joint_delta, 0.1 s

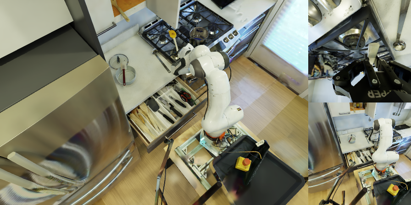R joints -14 36 -6 -119 7 201 8, 688 -270 126, 64 -31 -70, 51 86 8, 19. Camera -130 579 1431, 38 -27 -89, -60 -80 -1

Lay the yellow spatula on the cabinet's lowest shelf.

R501420515399480534489481
